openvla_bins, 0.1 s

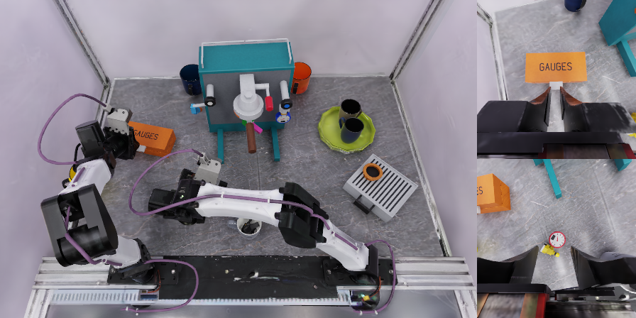R -106 102 929, 12 -31 94, 95 32 -2, 73. L -336 -51 1011, 21 -44 87, 97 22 -13, 17. Camera 952, -2 -49 -87

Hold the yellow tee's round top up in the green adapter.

128 128 128 128 128 128 225 128 128 128 128 128 127 49
